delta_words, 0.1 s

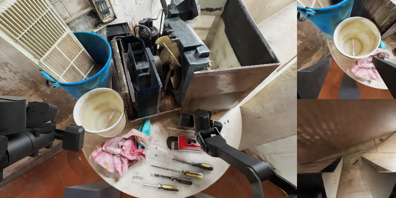R 258 714 254, 20 69 69, 97 -2 -26, 36. L -253 435 130, 10 84 54, 98 0 -19, 85. Camera 728, 0 89 46, 100 0 0

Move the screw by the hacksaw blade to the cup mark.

R right 0 tipaway 0 close 12 L right 0 open 1
